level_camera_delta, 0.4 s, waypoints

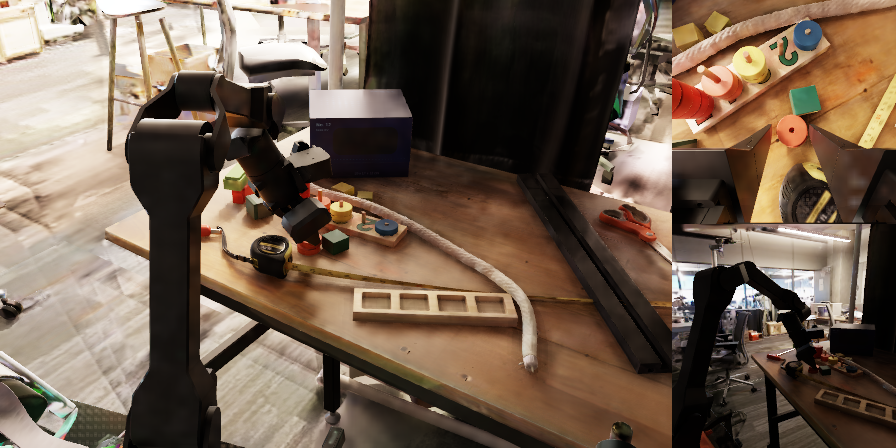R -44 489 831, 41 89 19, 44 -1 -90, 43. Camera 519, 0 50 87, 100 0 0

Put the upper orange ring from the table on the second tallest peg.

R500502500500500500499
